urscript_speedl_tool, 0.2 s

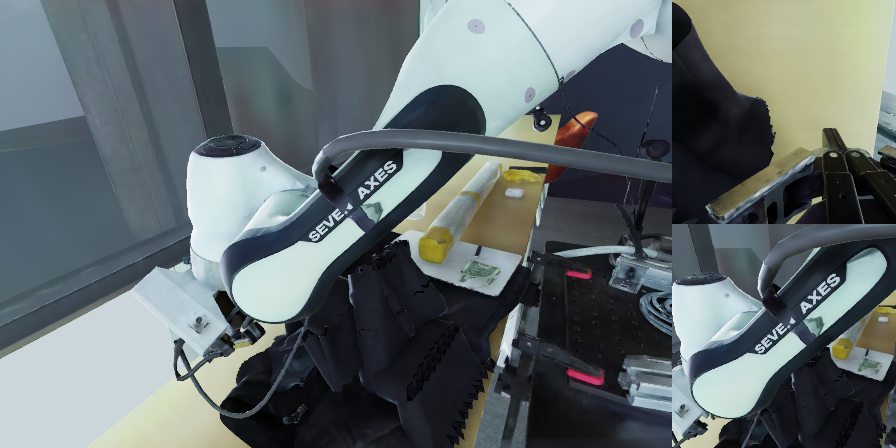R -207 382 400, -26 95 16, -80 -31 51, 0. Camera 444, -4 41 91, 100 9 0

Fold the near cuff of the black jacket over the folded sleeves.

speedl(in_tool([0.000, 0.002, -0.001, 0.01, -0.01, -0.01]), a=5)
rq_move(254)
